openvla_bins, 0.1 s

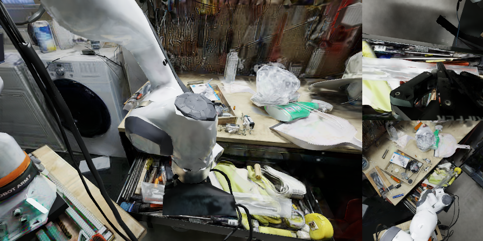R 17 234 508, -2 77 64, -100 -2 -1, 0. Camera 438, -1 -80 -60

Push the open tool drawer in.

131 137 128 127 132 130 1
